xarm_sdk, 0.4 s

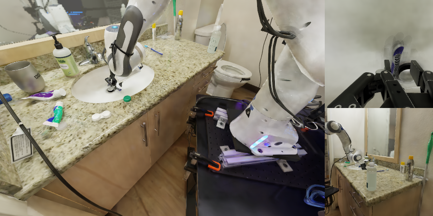R 656 -255 -112, 23 -15 -96, 53 85 0, 36. Camera 301 341 369, 9 -69 -71, -99 -17 4
arm.set_servo_cartesian([656.1, -255.2, -112.3, -179.7, 16.1, 147.9])
arm.set_gripper_position(346)

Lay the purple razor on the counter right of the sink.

arm.set_servo_cartesian([667.1, -261.1, -131.2, -180.0, 17.9, 147.8])
arm.set_gripper_position(345)
